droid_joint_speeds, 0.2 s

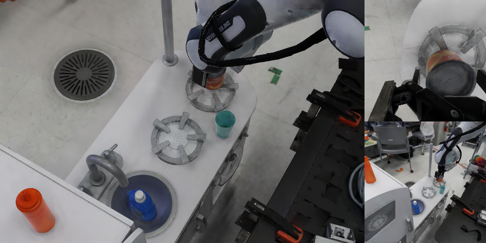R joints -13 77 -5 -77 8 154 -21, 626 -188 59, -1 0 -100, -1 100 0, 88. Camera 298 439 1103, 26 -39 -88, -83 -56 0

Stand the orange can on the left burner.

[-0.01, 0.01, 0.01, 0.01, 0.00, 0.00, -0.01, 0.05]
